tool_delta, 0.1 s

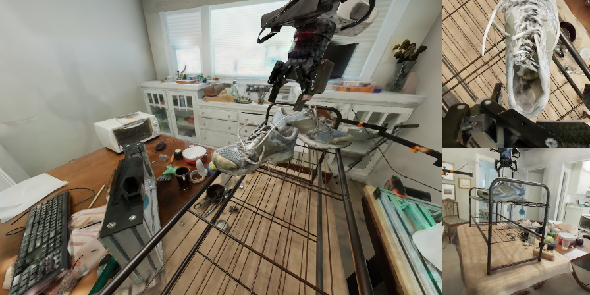R 160 97 369, -24 97 -10, -37 0 93, 89. Camera 567, 0 51 86, 100 0 0

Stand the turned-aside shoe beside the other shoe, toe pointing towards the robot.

R494493537500499501500
